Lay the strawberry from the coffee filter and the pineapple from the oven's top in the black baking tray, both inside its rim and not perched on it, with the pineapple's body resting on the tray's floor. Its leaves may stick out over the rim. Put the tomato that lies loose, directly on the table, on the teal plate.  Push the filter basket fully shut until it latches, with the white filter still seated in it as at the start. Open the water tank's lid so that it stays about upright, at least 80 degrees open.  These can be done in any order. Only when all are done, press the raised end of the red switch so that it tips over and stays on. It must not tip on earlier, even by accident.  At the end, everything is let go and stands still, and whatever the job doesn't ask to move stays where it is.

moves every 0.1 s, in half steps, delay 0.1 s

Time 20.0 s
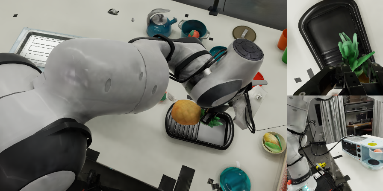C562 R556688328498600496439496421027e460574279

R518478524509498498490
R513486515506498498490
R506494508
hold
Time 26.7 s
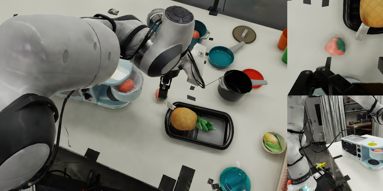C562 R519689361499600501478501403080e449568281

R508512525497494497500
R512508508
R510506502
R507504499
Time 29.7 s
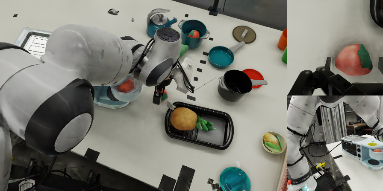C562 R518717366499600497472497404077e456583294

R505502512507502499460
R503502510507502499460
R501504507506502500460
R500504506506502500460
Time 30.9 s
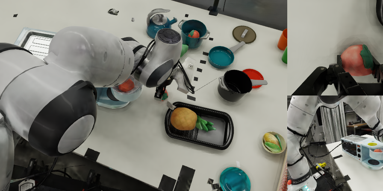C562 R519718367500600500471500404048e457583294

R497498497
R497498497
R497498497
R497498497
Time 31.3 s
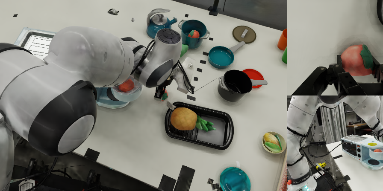C562 R519718367499600500472500404048e457583294

R497498497
R497498497
R497498497
R497498497
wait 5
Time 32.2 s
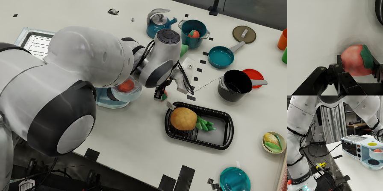C562 R518717367499600500472500404048e457582293

hold
R501472502
R501446502
R503408500
R500378494
R506368479496504501490
R513370466496506501490
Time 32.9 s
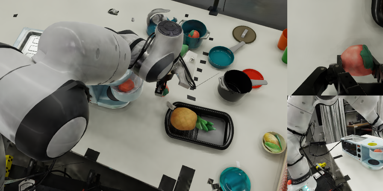C562 R519705368500600502472502404048e454577289

R529390439496512501490
R542410420496516501490
R547436416496516501490
R545456420496516501490
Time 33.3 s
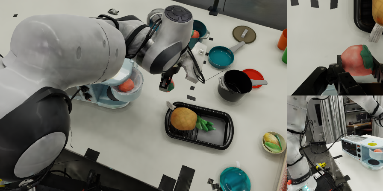C562 R525690360500600502467502406048e452570283

R550466411496518501490
R560472400497520503490
R579478373497526503490
R595482352497530503490
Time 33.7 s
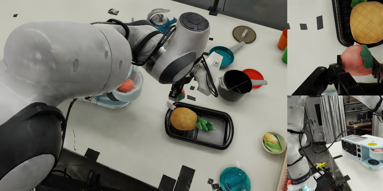C562 R534687347501600501457502410048e453568277

R593488356497528503490
R584494369498526504490
R569498392498522504490
R560502407498520504490
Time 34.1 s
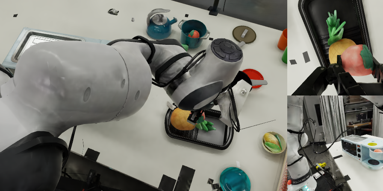C562 R548687326501600501445501417047e456567272

R574508396497522503490
R590514377497524503490
R609520356497528503490
R624524346498530501490
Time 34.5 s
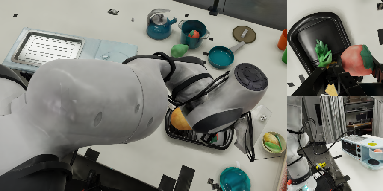C562 R557688308500600501435501424047e460568268

R626522357498530501490
R622522371498528501490
R600518408498520501490
R578516437497514503490
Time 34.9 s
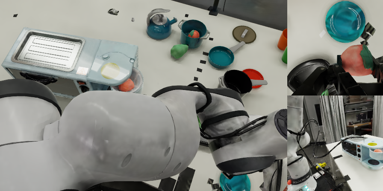C562 R572691285501600501424502435047e466571264

R552510472498508504490
R535504494
R525500505
R521498506
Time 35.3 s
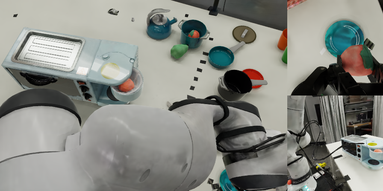C562 R577692281501600501422502438047e470574263

R519498505
R519498505
R518496503
R514496501
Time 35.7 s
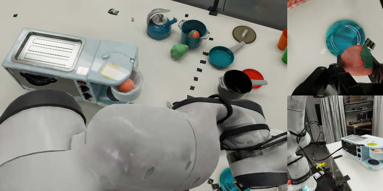C562 R578693281499600501422500438047e472576263

R507496499
R502496499
hold
R496498501
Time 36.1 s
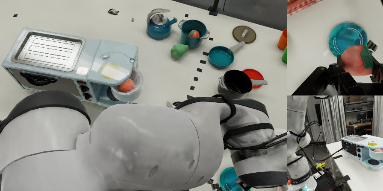C562 R580692281500600501422500438047e473577264

R496498501
R496498501
R496498501
R494498500
R496498498
R496498498
R496500498
R496522501
R496546501
R498578501
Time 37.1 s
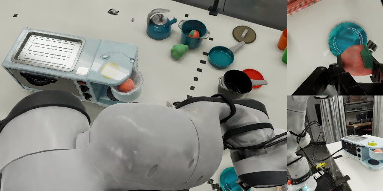C562 R579693281499600500422499438047e473577264

R505604503
R511606507
R514598507
R515576508
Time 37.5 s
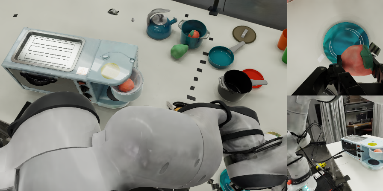C562 R577706281497600499421497439047e476581266

R516558507502498493490
R519546507503498495490
R519540507503498495490
R519530507503498495527
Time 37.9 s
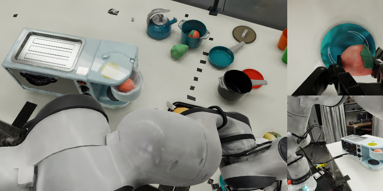C562 R577713281497600499421497439047e479585267

R521522506503498495527
R521514506503498495527
R522510508503498495520
R522510508503498495511
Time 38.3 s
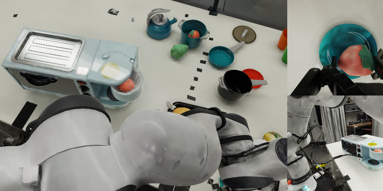C562 R577715281497600498421497439072e479586267

R521510506503498495500
R517510504
R513510502
R507506499
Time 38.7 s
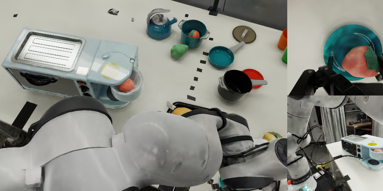C562 R579716282500600500421500439074e480587267

R503502500
hold
hold
hold
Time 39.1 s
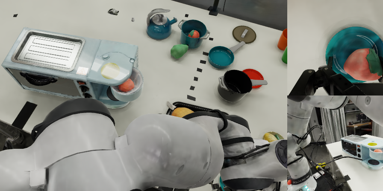C562 R580716282500600500421500438074e480587266

hold
R497498497
R497498497
R497498497
R497498497
R497498497
R497498497
R497498497
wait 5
R495472497
R493448495
R482416497
R466394497
R425398516505502506493
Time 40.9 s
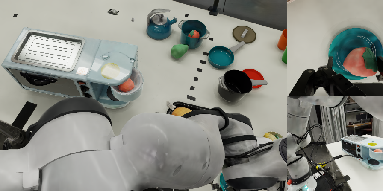C562 R581709281502600500422501437074e477583265

R386412533506504508493
R343434556509506511487
R313448573510506512492
R297454585510508512485
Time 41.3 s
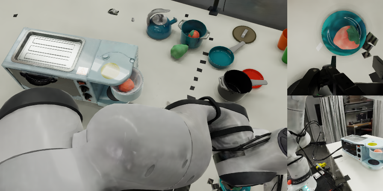C562 R566698287498600503422500437059e467572263

R294456587512508511491
R297454585515510508485
R300454582516510507491
R305452578515512506485
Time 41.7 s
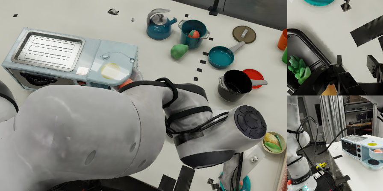C562 R538692300491599508422498438040e452561261

R307452579515512506491
R310452579517512504486
R311452580517512504491
R313452579517512504485
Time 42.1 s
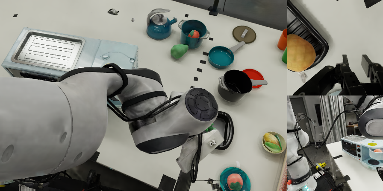C562 R511687313487598514421498439023e436554255

R315452578515512506491
R331454572515512506488
R344458566515512506494
R372462559514512504489
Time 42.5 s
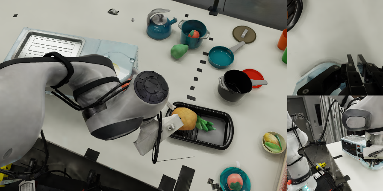C562 R485681324484597519420498441009e422551248

R390468553513512502494
R417474562510510502493
R434478571510510502500
R462486582507508502500
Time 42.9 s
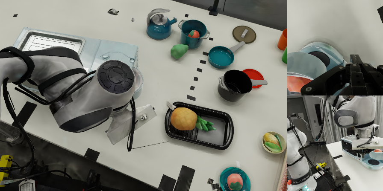C562 R470678332483596523419499442001e416551244

R483492588507508502500
R510494583504508502500
R529500578503508503500
R546504564503508503500
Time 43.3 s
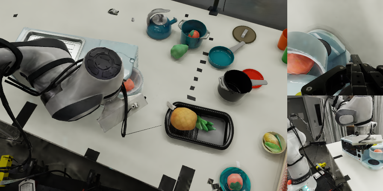C562 R468676340484596525418501443001e417551246

R558506553501506504500
R563506541501506504500
R568504534501506504500
R563504528
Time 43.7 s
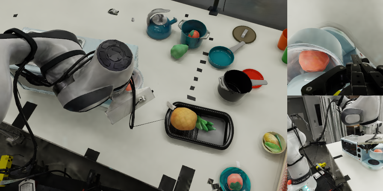C562 R475677344484595526417501445001e421551251

R559502526
R543500524
R530500520
R514480514
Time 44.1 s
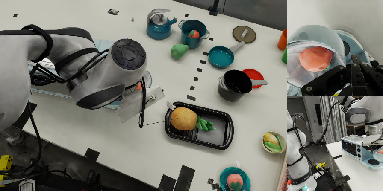C562 R480677346484595526416501446001e424552253

R505458509
R504436505498496501500
R504420502497494500500
R527416511493478495523
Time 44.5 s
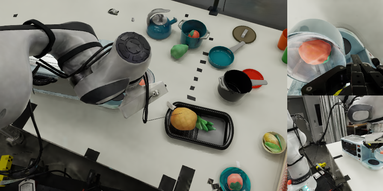C562 R482672347483595525418501443001e425552253

R549420521489464491523
R574432535484450487540
R591446546483442486533
R585466548483448489534
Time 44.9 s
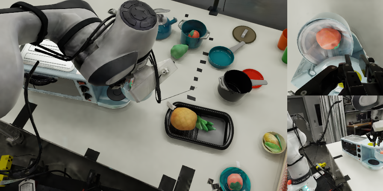C562 R487661349486597518430503429026e425552253

R573482546485458492526
R548496535490474498517
R528502524493484501508
R513502515497492503500
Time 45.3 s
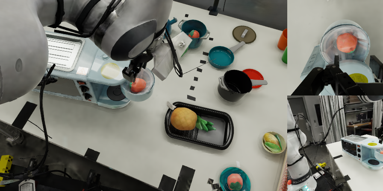C562 R497657354489599508446501416056e431554260

R505498509
R502496506
R501496504
R502498506
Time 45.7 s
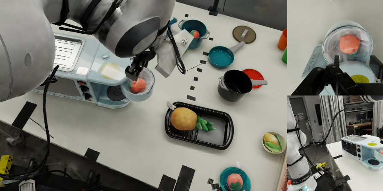C562 R498657354489599508448501415055e433555262

R501500504
R501502504
hold
hold
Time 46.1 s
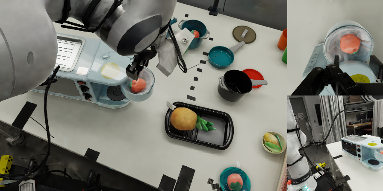C562 R498657355488599507448500415055e433555262

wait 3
R497516500
R497534503
R495558504
R495576507
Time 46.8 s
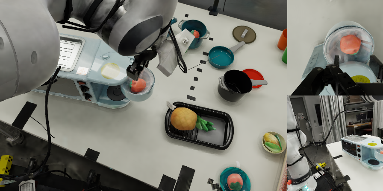C562 R498660355487599506448499415055e434556264

R495578507
R492572509
R491558511
R489544512506502498500
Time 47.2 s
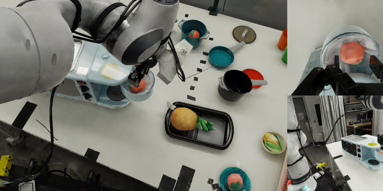C562 R499670355487599505448497415055e437557267

R489532512506502498500
R489526509506502498500
R489522509506502498500
R489522509506502498500
